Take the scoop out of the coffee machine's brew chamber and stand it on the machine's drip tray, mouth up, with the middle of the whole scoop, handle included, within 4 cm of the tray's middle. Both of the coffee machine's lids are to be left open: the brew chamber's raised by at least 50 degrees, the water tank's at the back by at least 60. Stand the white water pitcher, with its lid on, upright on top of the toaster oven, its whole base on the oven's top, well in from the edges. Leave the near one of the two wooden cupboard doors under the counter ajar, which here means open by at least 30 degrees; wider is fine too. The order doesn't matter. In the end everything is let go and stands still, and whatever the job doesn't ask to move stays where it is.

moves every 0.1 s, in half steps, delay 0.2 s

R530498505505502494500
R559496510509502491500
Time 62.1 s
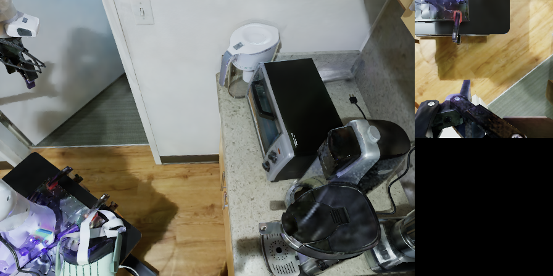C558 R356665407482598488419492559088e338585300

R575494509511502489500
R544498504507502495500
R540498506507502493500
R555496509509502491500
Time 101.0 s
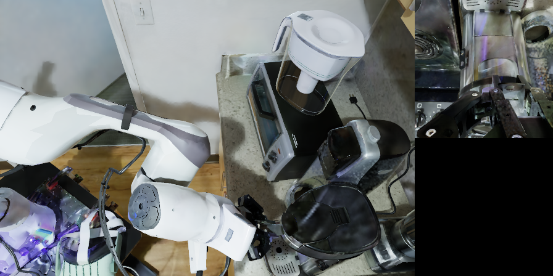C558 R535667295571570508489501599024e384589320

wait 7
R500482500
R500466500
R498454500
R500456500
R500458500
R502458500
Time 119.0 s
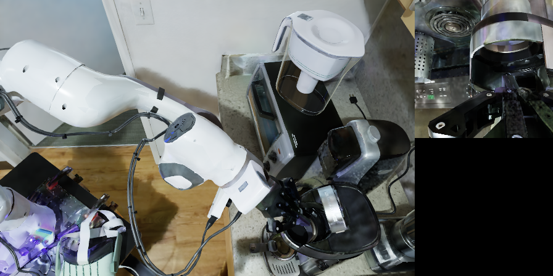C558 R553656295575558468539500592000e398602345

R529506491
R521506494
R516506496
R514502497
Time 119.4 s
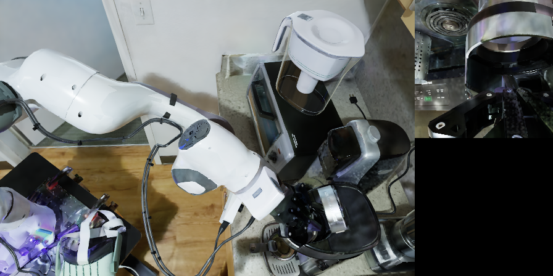C558 R558657293575558468539500592000e402605344

R516504496
R515504493
R511502495
R509500493
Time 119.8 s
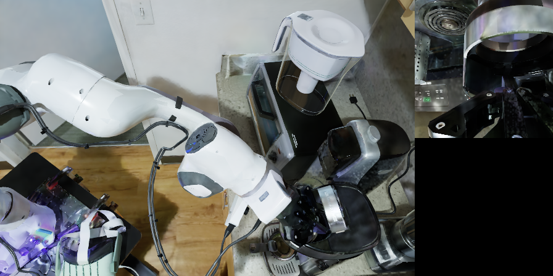C558 R560658292575558468539500592000e404607343

R507500489
R507502489
R505500494
R502500496
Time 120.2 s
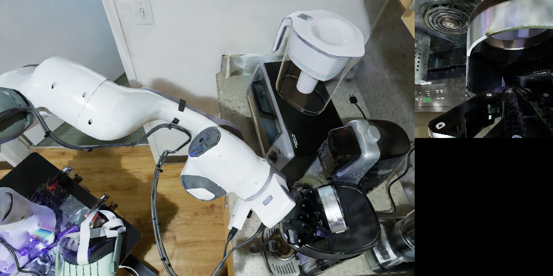C558 R562658291575558469538500592000e406608342

R500500496
R500500496
R500500496
R502500496
R500500496
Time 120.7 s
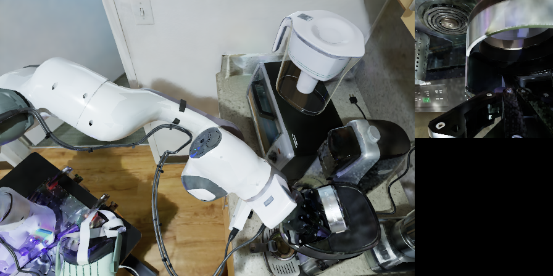C558 R562658291575558469538500592000e406608342

R500500496
R500498496
R500498496
R500498496
hold
R500496498
R500492496
R500488496
R500488498
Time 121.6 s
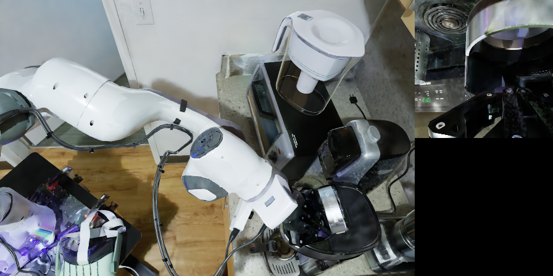C558 R562658290575558469539500592000e406608342

R500488502
R500488502
R500488502
R500490502
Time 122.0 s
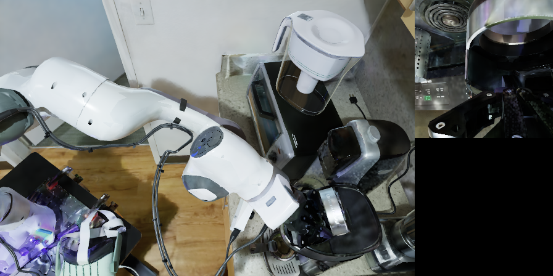C558 R562656290575558468539500592000e406608341

R502492502
R502492502
R502492504
R500492504
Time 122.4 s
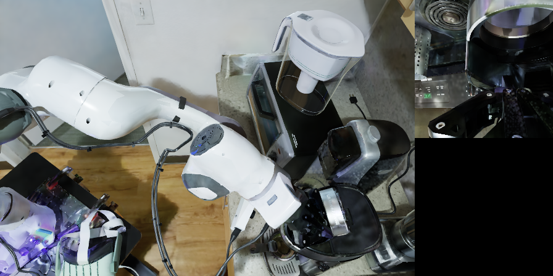C558 R562654289575558469538500592000e406607341

R499496508
R499498512
R497498514
R498498518
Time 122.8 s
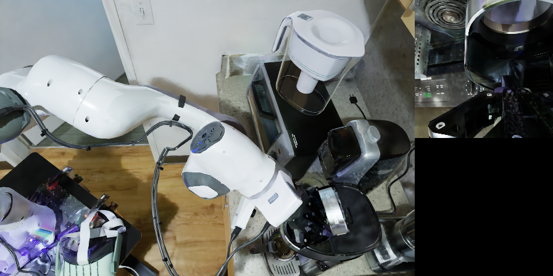C558 R562653290575559468539501592000e405607342

R488498521
R478498522
R457496528
R445496531
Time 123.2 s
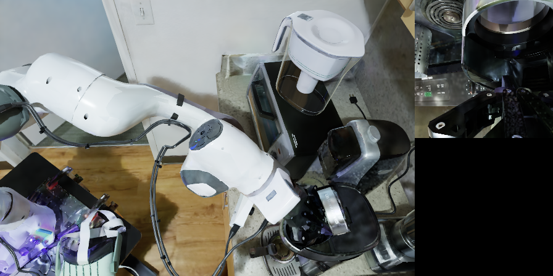C558 R559652291575558468539501592000e401605343

R438496538
R438496538
R451494550502500504500
R464494559503500508500
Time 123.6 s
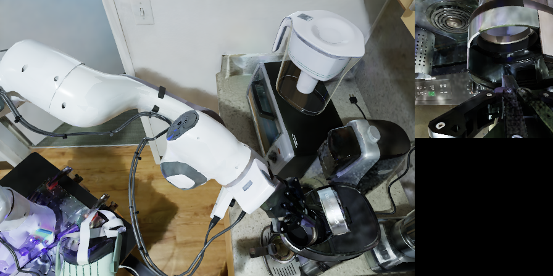C558 R549651296575558468539501592000e394600346

R488492565507500511500
R498494558507502511500
R504496547503502510500
R501500532501500506500
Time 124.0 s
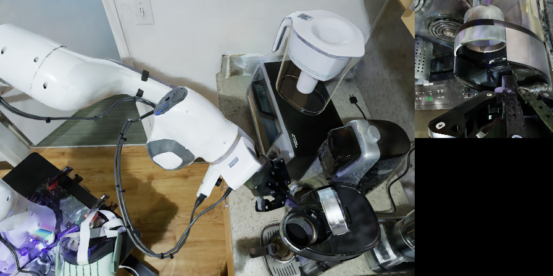C558 R545648306571564470540500592000e388598351

R499502528504500504500
R500502526503500506500
R501498536503498506500
R501500530
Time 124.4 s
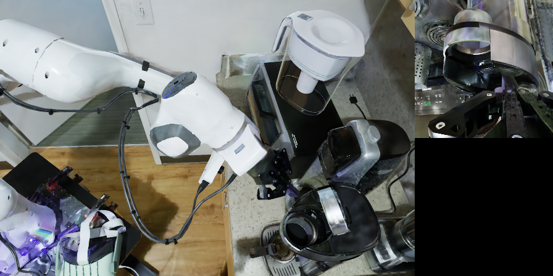C558 R545648311568567470540500592000e388599353

R500504522502500504500
R500504522
R502498526502500504500
R500500524
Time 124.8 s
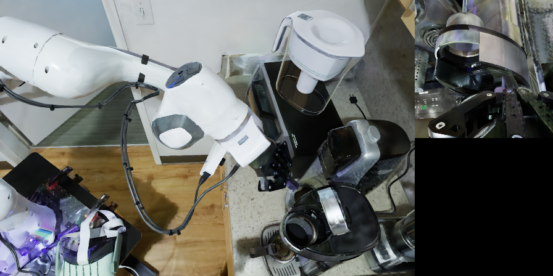C558 R546647315566569470540501592000e388599354

R498502518502500504500
R499504514
R499504510
R499504510
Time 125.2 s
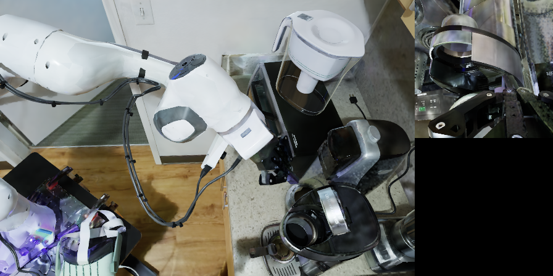C558 R546646316565570471540501591000e388600354

R499506510
R499506510
R499504508
R498502504
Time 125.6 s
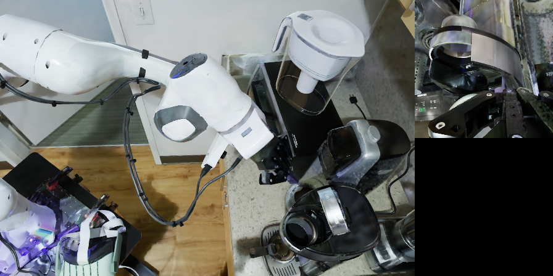C558 R546647317565570471540501591000e388600354

hold
hold
hold
hold
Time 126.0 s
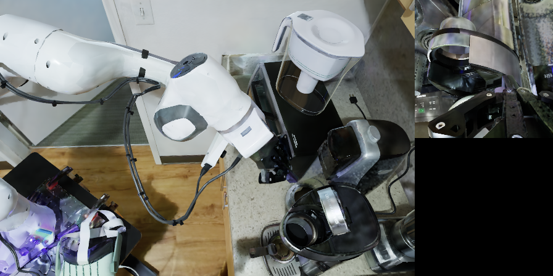C558 R546648318564571471541500591000e391602354

hold
R514516505505506509500
R527532511509514515500
R541534510508514517500
R539532510507512515500
R528520503505506509500
R524510496
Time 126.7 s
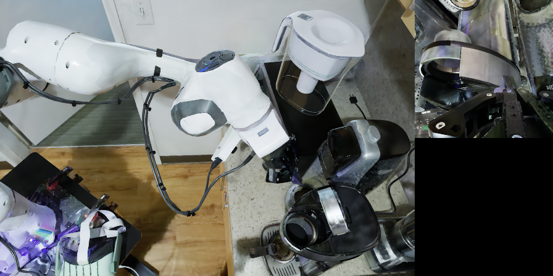C558 R551655319554579470549500587000e397606354

R519510494
R517508494
R515504491
R513502491
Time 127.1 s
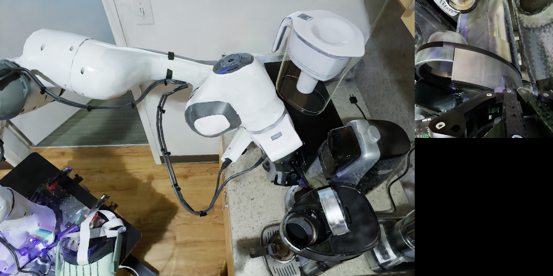C558 R555656318553579470550500587000e402610353

R513502491
R513502491
R513500493
R511498491
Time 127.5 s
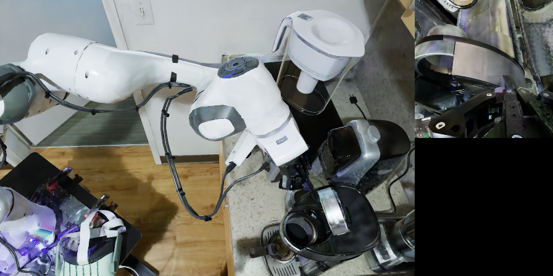C558 R557656316553579470550500587000e404611352

R509496491
R507496491
R507494491
R507492493
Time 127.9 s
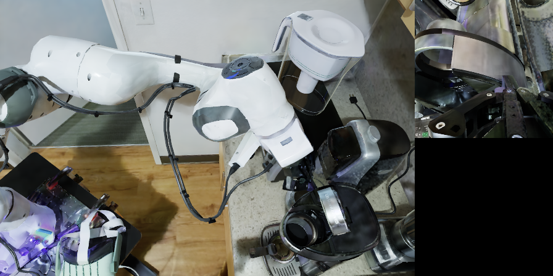C558 R558655315553579470549500587000e405612350

R507490495
R508490497
R514474497491500487500
R520458498484500474500
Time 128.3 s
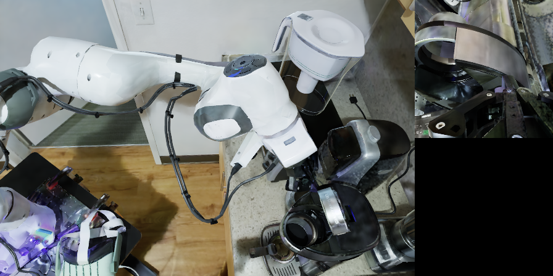C558 R559651314554578469549500587000e405612351

R520456504485500472500
R520462502488500479500
R530460497488500481500
R536462499488500481500
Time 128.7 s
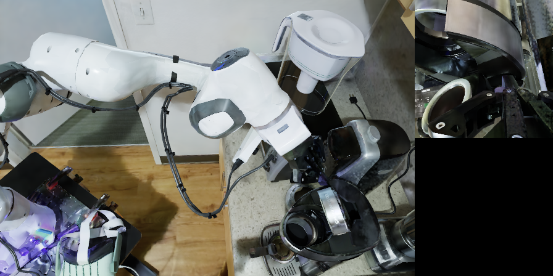C558 R564641314567564462549500587000e405613354

R542468506490502483500
R544470504490502483500
R536480501493500487500
R524492500495500491500
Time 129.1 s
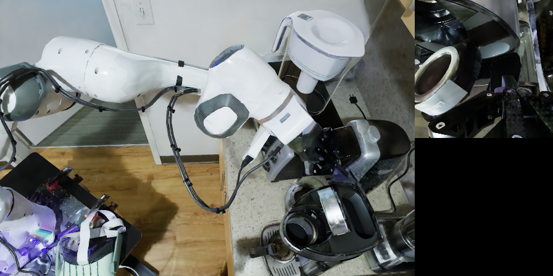C558 R572635315574552457550501587000e408617355

R516496500
R516494504496500496500
R518496502497500494500
R518496500497500494500
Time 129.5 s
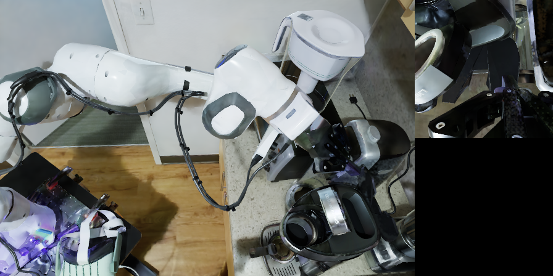C558 R574633316576548456549501587000e410621354

R514498499
R508498499
hold
R502504500
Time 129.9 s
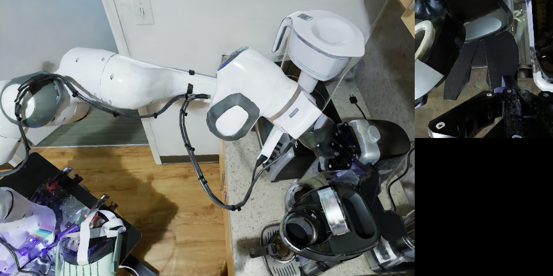C558 R577632316577545456549501587000e412623354

R502504500
R502504500
hold
hold
hold
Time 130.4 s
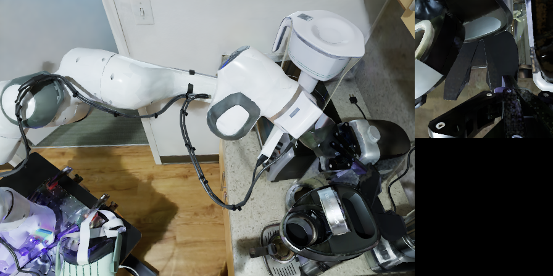C558 R577632316577546456549501587000e412623354

hold
R475498514
R447496527
R445496527
R444498523
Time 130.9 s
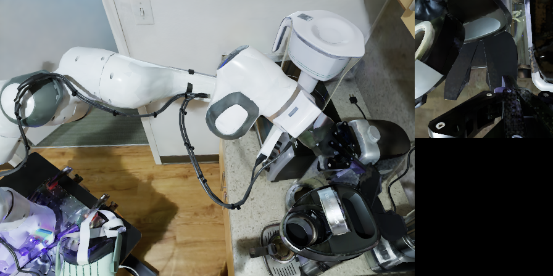C558 R571632320577546456549500587000e408620357

R446496517
R452500518
R445502525
R444500519
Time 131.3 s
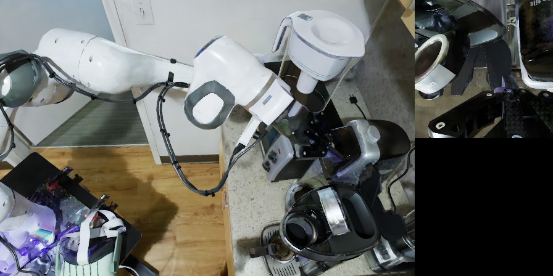C558 R561631325577546456549501587000e397614365

R450502519
R448510523501494506500
R446516519505490511500
R433520524507486515500
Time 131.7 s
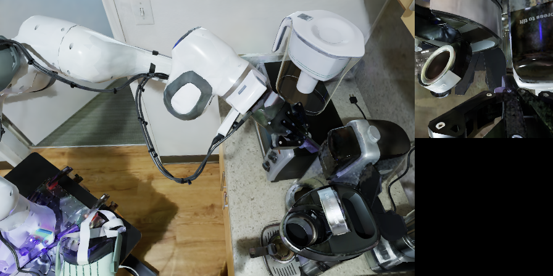C558 R553632329577547457548501588000e387610368

R450512519503490510500
R454518518503492510500
R448524521505490515500
R431528532508486519500
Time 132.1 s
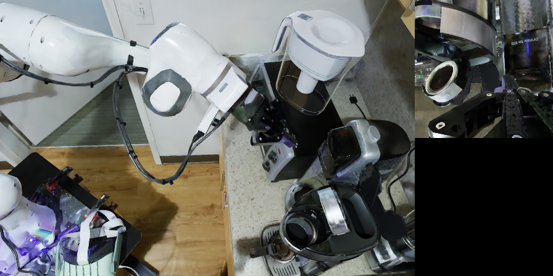C558 R541635334575556465541502591000e376601364

R450516517505490513500
R456520514503492510500
R450530521503490514500
R433534532506486519500
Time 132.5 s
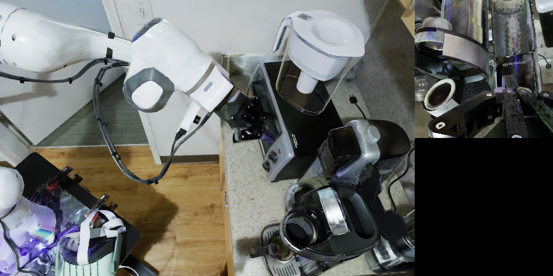C558 R533638338573563472535502594000e368595360

R456518516505490511500
R463526513505492511500
R456542520505488515500
R443548529506484519500
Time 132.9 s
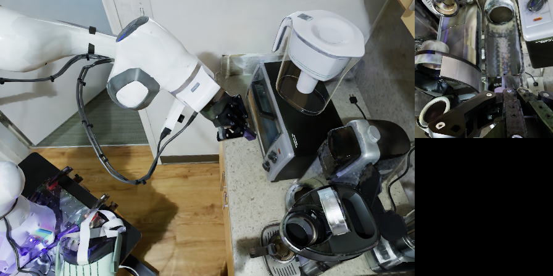C558 R523643343568571480527501596000e361591356

R448548521505490513514
R454554518501494506508
R456560522500494504505
R460562518500496502505
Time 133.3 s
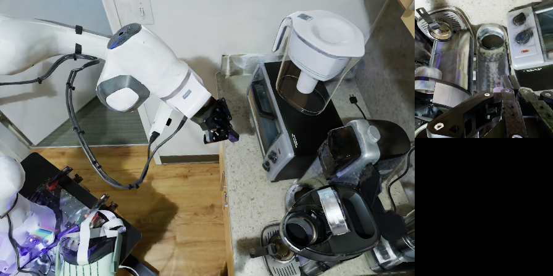C558 R511655349562578488519500598010e356589353

R466562515500496504509
R469564513500494504506
R479542510
R481542510502496502508
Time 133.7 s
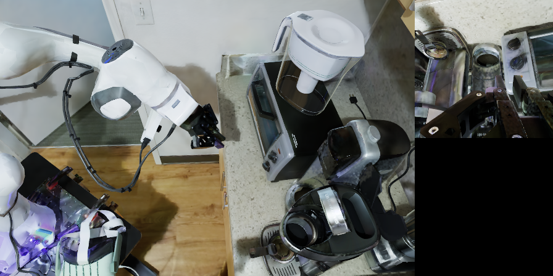C558 R505667352560579489516501599017e353589354

R477556512502496504508
R470572515502494504506
R481548508
R481546510500496502508
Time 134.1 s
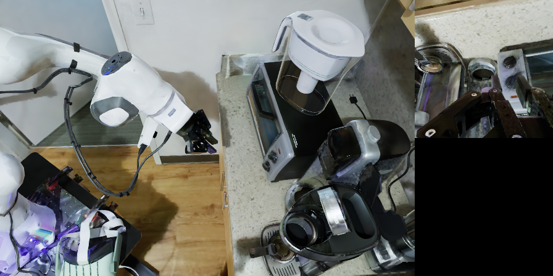C558 R501676354558581491514501599025e354589353

R477556514500496502508
R470574515502496502507
R481548508
R485546509502496504509
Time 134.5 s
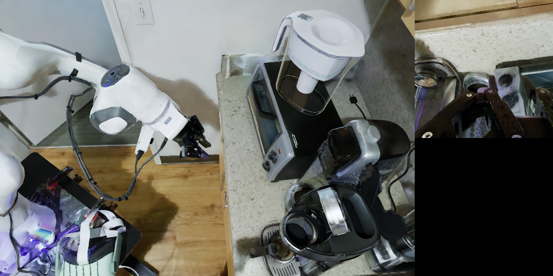C558 R496688357557582493512501599033e356589352

R481556512500494504509
R472574515500494504506
R483548506
R489546509502496502508
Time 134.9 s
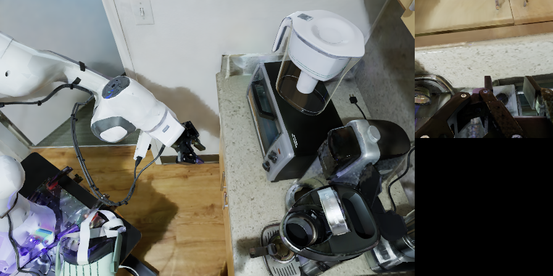C558 R492699359555583495509501600042e361589352

R491558509502494504508
R489574511500494504506
R493544505
R499544508
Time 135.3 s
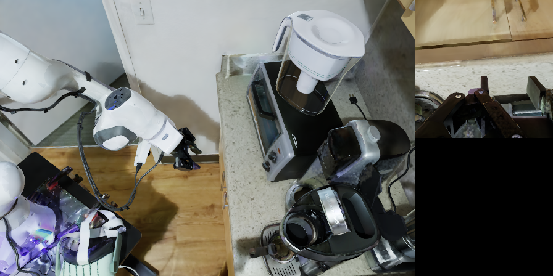C558 R490711361553584496506501600051e368591352

R501558508
R504578504
R504546504
R509542509
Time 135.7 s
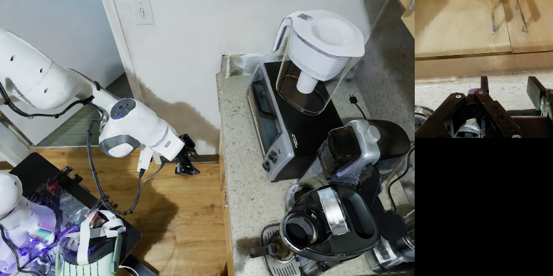C558 R490721361553585496506501600051e375594354

R513552507
R518574500
R512550501
R511542509502498498500
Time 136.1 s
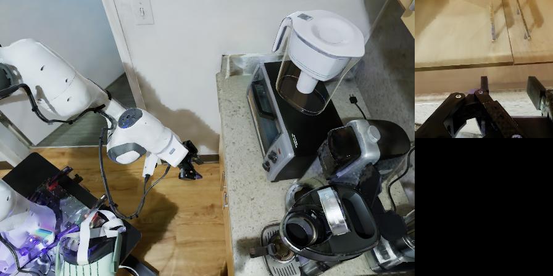C558 R494734362553585496506501600051e386600356

R513550507
R518570500
R514552501
R509534509
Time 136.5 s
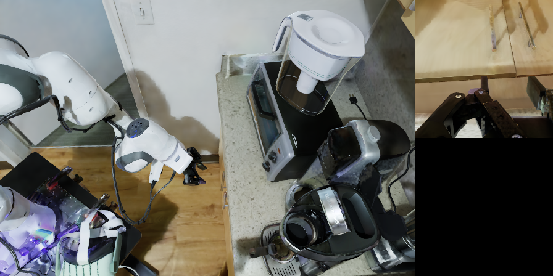C558 R497745362554584496506501600051e395607358

R508528505500500498500
R510536501
R508530503
R504520504
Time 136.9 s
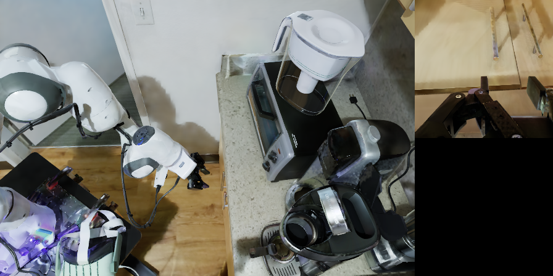C558 R499752362554584496506501600051e401614360

R504512500
R502514502
R502516504
R502514504
